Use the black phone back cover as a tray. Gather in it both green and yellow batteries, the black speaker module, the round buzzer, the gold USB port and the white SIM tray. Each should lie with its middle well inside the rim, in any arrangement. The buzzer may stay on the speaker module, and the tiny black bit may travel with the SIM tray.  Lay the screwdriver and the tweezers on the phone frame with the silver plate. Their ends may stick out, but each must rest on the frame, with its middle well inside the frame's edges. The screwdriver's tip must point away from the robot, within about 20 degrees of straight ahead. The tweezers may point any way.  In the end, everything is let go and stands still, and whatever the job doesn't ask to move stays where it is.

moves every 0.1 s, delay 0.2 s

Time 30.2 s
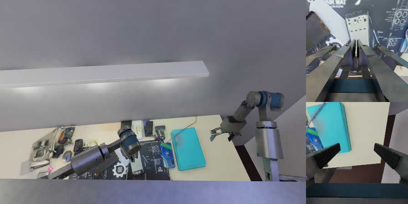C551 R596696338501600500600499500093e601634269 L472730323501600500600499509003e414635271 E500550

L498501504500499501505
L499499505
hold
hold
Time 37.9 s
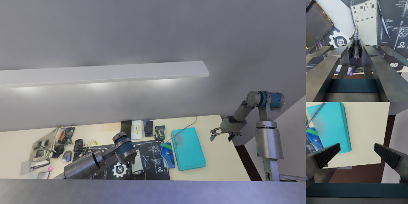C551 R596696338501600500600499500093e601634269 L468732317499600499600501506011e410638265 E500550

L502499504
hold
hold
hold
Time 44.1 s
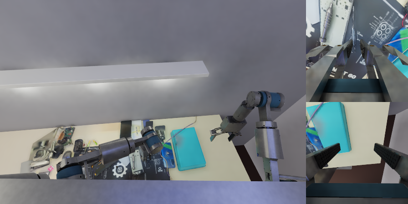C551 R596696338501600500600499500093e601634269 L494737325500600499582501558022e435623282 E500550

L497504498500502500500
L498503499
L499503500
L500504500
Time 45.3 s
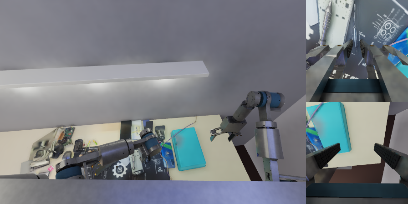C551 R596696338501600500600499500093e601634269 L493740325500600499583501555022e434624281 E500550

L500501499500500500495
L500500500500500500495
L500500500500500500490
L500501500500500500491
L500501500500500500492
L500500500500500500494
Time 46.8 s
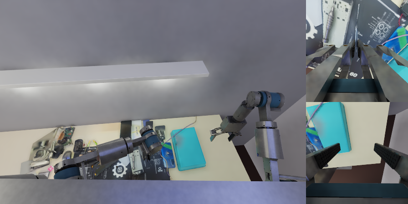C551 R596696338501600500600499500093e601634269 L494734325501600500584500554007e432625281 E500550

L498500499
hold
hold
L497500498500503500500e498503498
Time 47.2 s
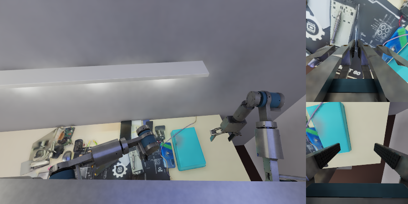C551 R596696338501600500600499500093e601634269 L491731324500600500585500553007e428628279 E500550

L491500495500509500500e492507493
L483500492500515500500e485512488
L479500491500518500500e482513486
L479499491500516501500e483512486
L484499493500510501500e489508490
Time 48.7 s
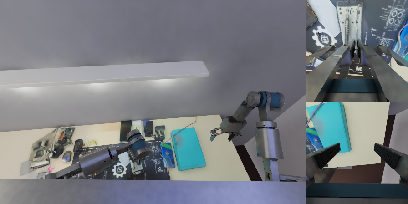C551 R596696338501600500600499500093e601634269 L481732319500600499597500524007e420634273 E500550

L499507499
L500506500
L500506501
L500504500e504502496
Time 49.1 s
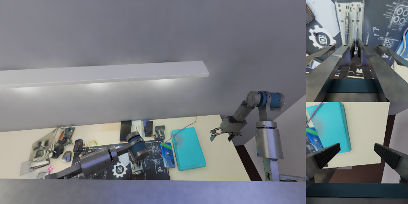C551 R596696338501600500600499500093e601634269 L480736318500600499597500524007e420634272 E500550

L500503500e504502495
L501502499500500500514
L500501500500500500509
L500500500500500500506
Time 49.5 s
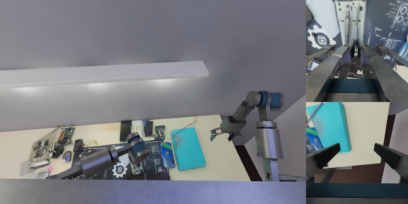C551 R596696338501600500600499500093e601634269 L480737319500600499597501524009e420634271 E500550

hold
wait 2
L500491500
L500481500
L484473503500502500511
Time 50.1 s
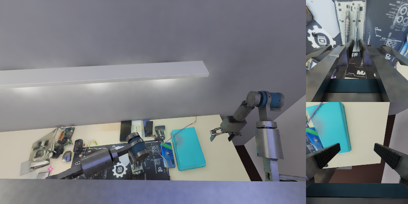C551 R596696338501600500600499500093e601634269 L480737319500600500597500524016e420634271 E500550

L468470505500505500511
L464469506500506500508
L462469505500506500500
L463469505500506500500
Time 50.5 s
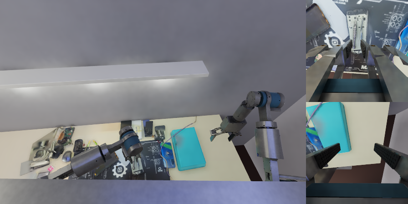C551 R596696338501600500600499500093e601634269 L474726320500600500598500520025e414635271 E500550

L461469505500506501500
L477482503500503500500e488501498
L494497501e501502496
hold
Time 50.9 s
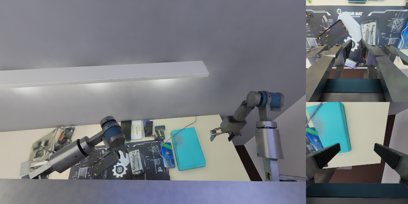C551 R596696338501600500600499500093e601634269 L458713322500600500599500511025e401635272 E500550

hold
hold
L486511502499499500500e491501498
L448535506497495500500e466501490
L403553511497490500500e440498481
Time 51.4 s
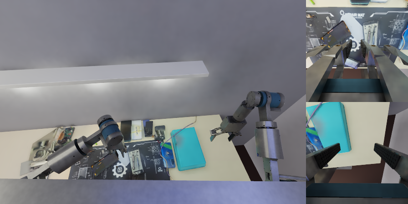C551 R596696338501600500600499500093e601634269 L455712323501600500599500511025e398635270 E500550

L372554515499487501500e428492476
L373538518502487501500e435486478
L412519513503491501500e457488484
L463506504502497501500e483495493
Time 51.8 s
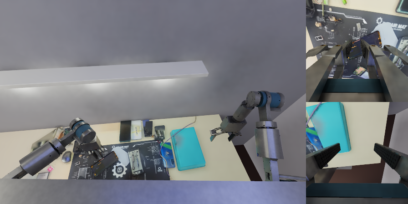C551 R596696338501600500600499500093e601634269 L414731329500600497597500524025e378634264 E500550

L494502501
hold
hold
hold
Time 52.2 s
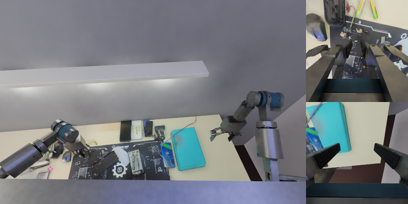C551 R596696338501600500600499500093e601634269 L398734331500600500596500529025e368631261 E500550

L500502500
L500504500
L500504500
L500504500
L500504500
L500504500
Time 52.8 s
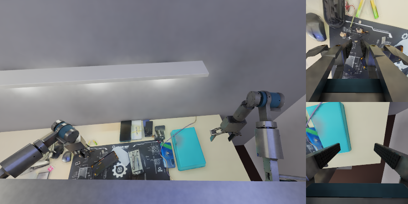C551 R596696338501600500600499500093e601634269 L398735331500600500596500530025e369631261 E500550

L500504501
L500505501
L500505500
L500503500
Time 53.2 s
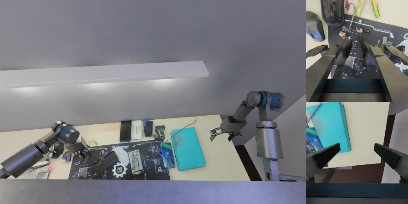C551 R596696338501600500600499500093e601634269 L398737331500600500595500530025e369631261 E500550

L500503500
L500505500
L500504500
L500503500
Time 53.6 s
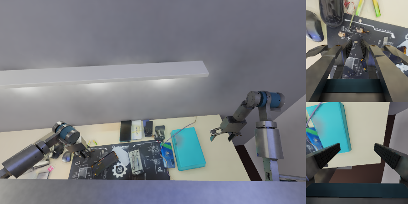C551 R596696338501600500600499500093e601634269 L398738331500600500595500530025e369631261 E500550

L500503500
L500503500
hold
L500502500
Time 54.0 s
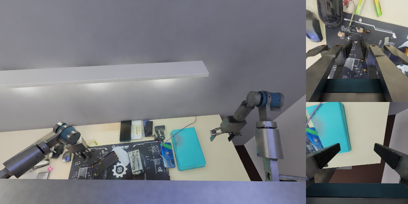C551 R596696338501600500600499500093e601634269 L398740331500600500595500530025e370632261 E500550

L500502500
hold
L500502500
L500503500
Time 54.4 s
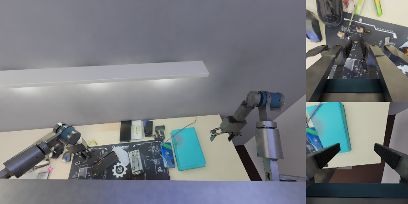C551 R596696338501600500600499500093e601634269 L398740331500600500595500530026e370632261 E500550

L500500500
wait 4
L500502500
L500502500
L500502500500500500495
L500501500500500500495
L500501500500500500495
L500501500500500500490
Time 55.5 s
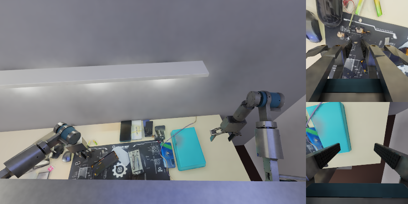C551 R596696338501600500600499500093e601634269 L398740331500600500595500530025e370632261 E500550

L500501500500500500495
L500501500500500500490
L501501501500500500492
L501501501500500500492
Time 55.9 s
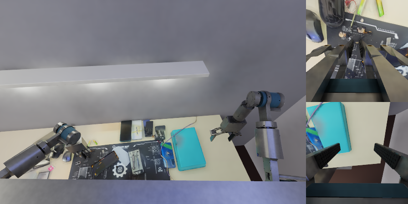C551 R596696338501600500600499500093e601634269 L397740331499600500595501530017e370632261 E500550

L501501500500500500495
L500499500500500500495
L501500499500500500495
L501494500500500500505
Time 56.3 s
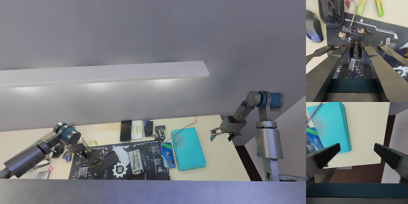C551 R596696338501600500600499500093e601634269 L397740331500600500595500530010e370632261 E500550

L500489500
L508485498500492500500
L518483495500483500500
L513490496500490500500
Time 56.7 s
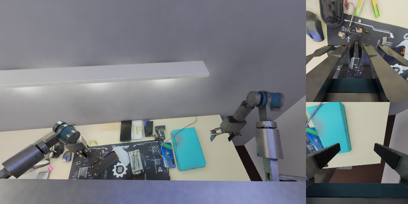C551 R596696338501600500600499500093e601634269 L399736331500600500595500532010e370632260 E500550

L504498499
hold
hold
hold
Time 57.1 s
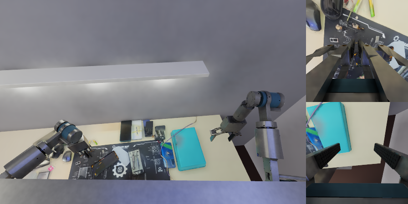C551 R596696338501600500600499500093e601634269 L403733330501600500590499543010e373633259 E500550

L506501498
L512501497500499500500
L513502497
L514502497
L514501496500499500500
L514501496
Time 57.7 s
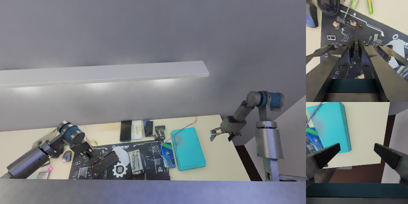C551 R596696338501600500600499500093e601634269 L407733329500600500590500544010e375634259 E500550

L510501497
L510501498500499499500
L512502497
L514502496
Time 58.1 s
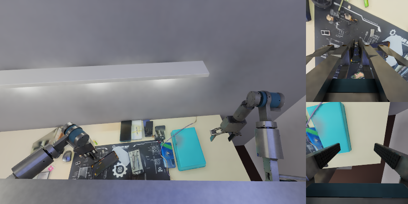C551 R596696338501600500600499500093e601634269 L412733327500600500589500545010e377636258 E500550

L514501496500499500500
L514501497
L514501496
L510501497
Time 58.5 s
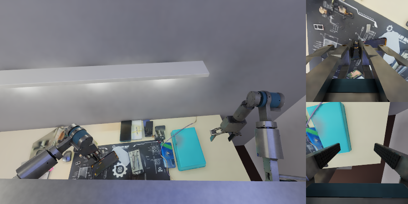C551 R596696338501600500600499500093e601634269 L417734326501600500589499546010e380637257 E500550

L508504498500496500500
L508506498500493500500
L507506498500494500500
L506506499500496500500
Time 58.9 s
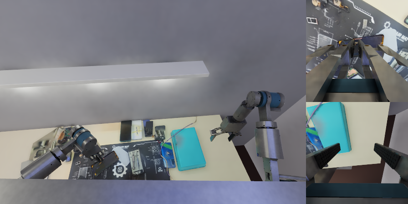C551 R596696338501600500600499500093e601634269 L421735324501600500587499550010e383638257 E500550

L504506500
L501506500
L500506500
L500506500
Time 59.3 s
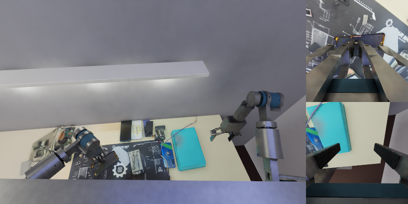C551 R596696338501600500600499500093e601634269 L423737323500600500584500554010e386639256 E500550

L500504501
L500503501
L501502500500500500514
L501501500500500500505
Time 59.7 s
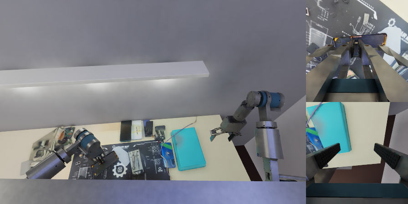C551 R596696338501600500600499500093e601634269 L423739323500600500584500554010e386639256 E500550

hold
hold
hold
hold
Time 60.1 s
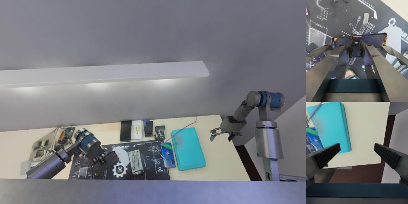C551 R596696338501600500600499500093e601634269 L423739323500600500584500554016e386639256 E500550

hold
L500494500
L500487500
L495485506500508500510
L489486510500516500510
L487486512500518500507
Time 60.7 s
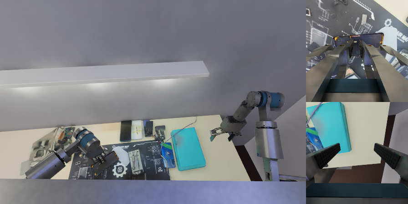C551 R596696338501600500600499500093e601634269 L424736324501600500586499552017e385638257 E500550

L487485513500519500500
L493492507500526500500
L498499502500532500500
L494494505500527500500
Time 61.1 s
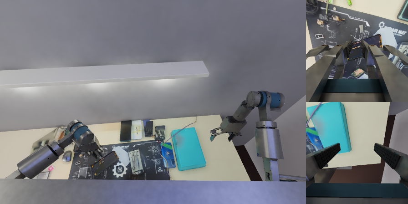C551 R596696338501600500600499500093e601634269 L419730329501600500597499524024e378634263 E500550

L488487511501520501500
L492492508501510501500
L498498503
hold
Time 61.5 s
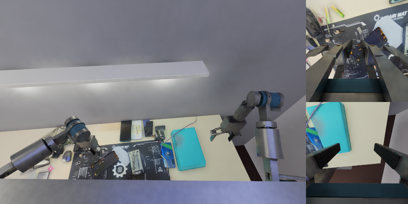C551 R596696338501600500600499500093e601634269 L416727332500600500599500488024e372630268 E500550

hold
L496503504e499498504
L485510517499501500500e499494512
L473516531e500489522
L463517539500499500500e499485527
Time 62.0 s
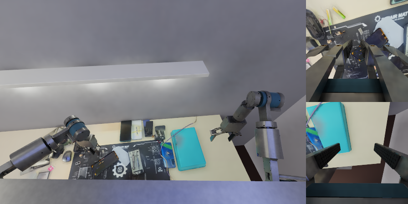C551 R596696338501600500600499500093e601634269 L414728333500600500599500487024e371629270 E500550

L459514541500498500500e499483528
L463509534500497500500e500485524
L475504523501497500500e500490515
L492501510e500497505
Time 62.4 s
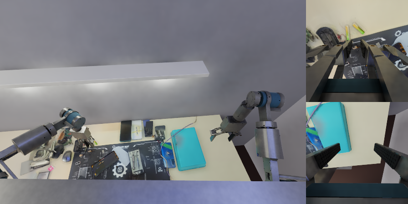C551 R596696338501600500600499500093e601634269 L398734348499600499599501487024e371623279 E500550

L499500502
hold
hold
hold
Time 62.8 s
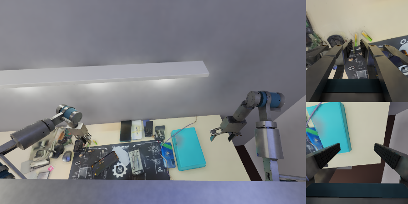C551 R596696338501600500600499500093e601634269 L394735353500600500599500489024e371621282 E500550

L500502501
L501503502
L502503503
L502504503
L501503502
L501503501
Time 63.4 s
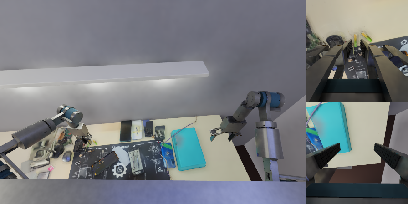C551 R596696338501600500600499500093e601634269 L394736353500600500599500490024e371621283 E500550

L501504501
L501504502
L501504502
L501504501
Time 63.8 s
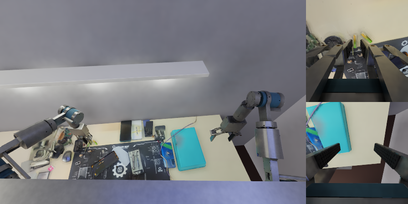C551 R596696338501600500600499500093e601634269 L394737353500600500599500490024e373621284 E500550

L500504500
L500504500
L500504501
L500504501
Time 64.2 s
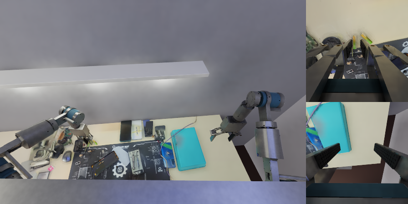C551 R596696338501600500600499500093e601634269 L395739354500600500599500490024e374621284 E500550

L500503500
L500503500
L500502500
L501502500
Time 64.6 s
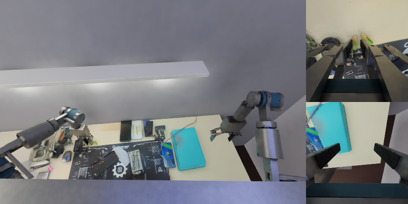C551 R596696338501600500600499500093e601634269 L395740354500600500599500490024e374621284 E500550

L500500500
L500500500
hold
hold
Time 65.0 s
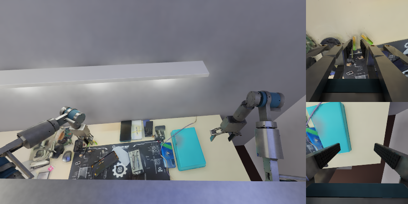C551 R596696338501600500600499500093e601634269 L395740354500600500599500490024e375621285 E500550

hold
L500501500500500500495
L500501500500500500495
L500500500500500500490
L500500500500500500490
L501501500500500500491
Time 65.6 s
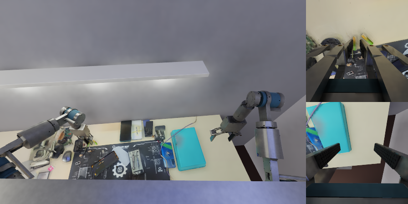C551 R596696338501600500600499500093e601634269 L395740354500600500599500489021e375621285 E500550

L500501500500500500494
L500500500500500500495
L500500500500500500495
L500501500500500500495
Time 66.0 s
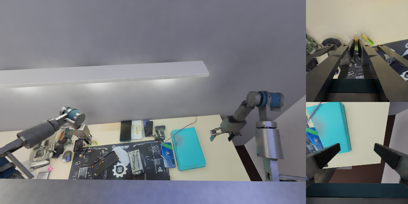C551 R596696338501600500600499500093e601634269 L394740354499600500599501489009e374621285 E500550

L500501500500500500495
L501494500500500500505
L500488500
L507485494500492500500
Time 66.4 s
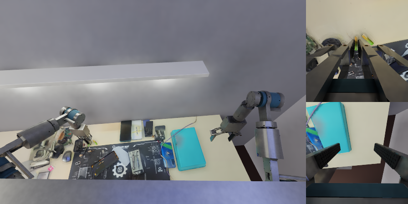C551 R596696338501600500600499500093e601634269 L395740354500600500599500489009e374621284 E500550

L512484488500483500500
L514483485500482500500
L516483485500482500500
L508491492500467500500
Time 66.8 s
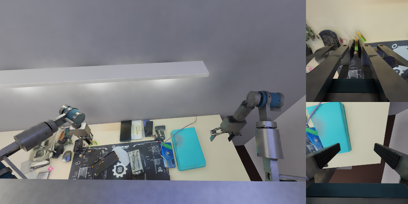C551 R596696338501600500600499500093e601634269 L400733351501600500600499506009e373623281 E500550

L501499498500452500500
L507493494500463500500
L515485488500479500500
L509491492499490500500
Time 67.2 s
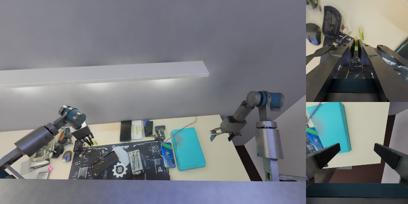C551 R596696338501600500600499500093e601634269 L402730348500600501585499553009e376627276 E500550

L501499498
hold
hold
L514507487500502501500e505507491
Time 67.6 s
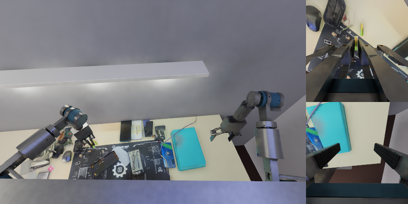C551 R596696338501600500600499500093e601634269 L406726345500600500574500568009e379630272 E500550

L548520455500506502500e517519472
L575524432500508500500e526526458
L564515442500506499500e522519464
L529506473e511508484
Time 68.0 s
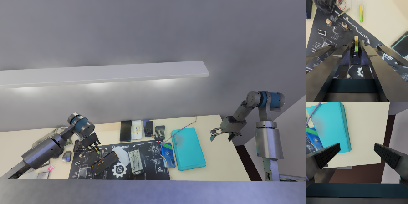C551 R596696338501600500600499500093e601634269 L419731333499600500577501564009e382634267 E500550

L505502495
hold
hold
hold
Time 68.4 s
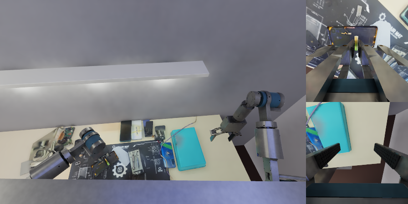C551 R596696338501600500600499500093e601634269 L432733322500600500579500561009e387638258 E500550

L499503502
L498505503
L498506502
L499506502
L500506501
L500506501
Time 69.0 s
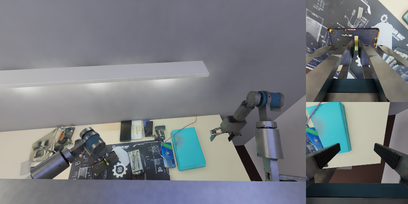C551 R596696338501600500600499500093e601634269 L430735322499600500579501561009e387638259 E500550

L500506500
L500505500
L500504500
L500503500
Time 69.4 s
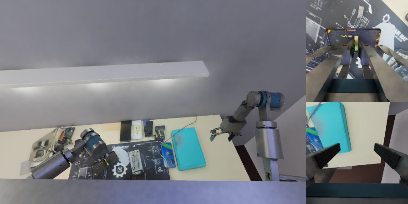C551 R596696338501600500600499500093e601634269 L430738323499600500579501561009e387638259 E500550

L500502500500500500514
L500501501500500499511
L500500501500500499507
L500500500
